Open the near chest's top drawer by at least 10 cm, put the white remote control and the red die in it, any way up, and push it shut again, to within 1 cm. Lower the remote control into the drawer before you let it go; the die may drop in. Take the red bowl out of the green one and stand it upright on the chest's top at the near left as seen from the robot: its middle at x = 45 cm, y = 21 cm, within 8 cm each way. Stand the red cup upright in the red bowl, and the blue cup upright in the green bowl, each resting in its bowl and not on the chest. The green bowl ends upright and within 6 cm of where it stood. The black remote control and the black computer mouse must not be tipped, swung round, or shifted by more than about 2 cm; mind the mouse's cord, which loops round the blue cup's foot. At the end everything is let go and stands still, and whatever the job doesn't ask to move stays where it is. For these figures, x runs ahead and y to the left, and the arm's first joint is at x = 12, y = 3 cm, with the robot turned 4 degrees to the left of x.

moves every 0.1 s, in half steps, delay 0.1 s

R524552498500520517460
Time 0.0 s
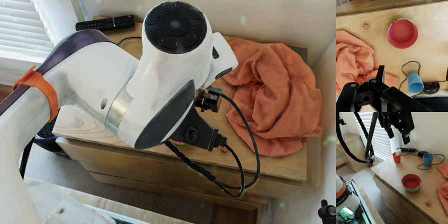C564 R507656332507597521406500534088e430582224

R548602498499540532460
R573648499500556547460
R589674501498566553460
R600684497496570552462
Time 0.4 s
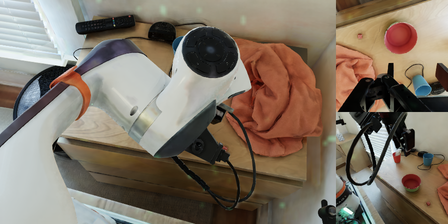C564 R513671331493597524417481552054e438577233

R605684493496574549472
R606678484501576543482
R611672475504576535492
R611666455508576523500
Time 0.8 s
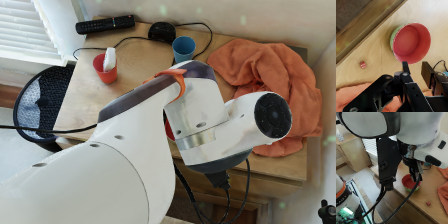C564 R523697330478591534452459577025e455568255

R602650443508572513500
R585614449503554502500
R577604443504552495500
R561572458502538494500
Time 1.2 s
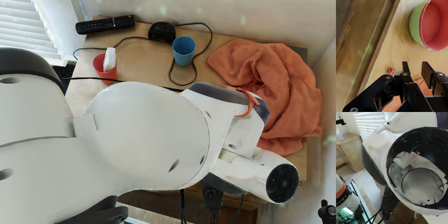C564 R534716323486587547484451586025e468569278

R564584448508548493500
R567596433513558492500
R574612420519570491500
R559592434512550494500
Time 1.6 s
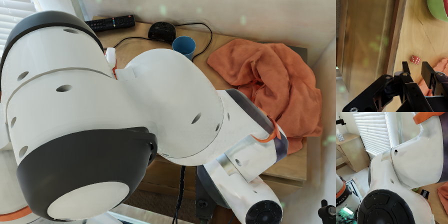C564 R541727315504583555509445583025e476574293

R542566457505528496500
R528534486500510497500
R522512507
R516502512
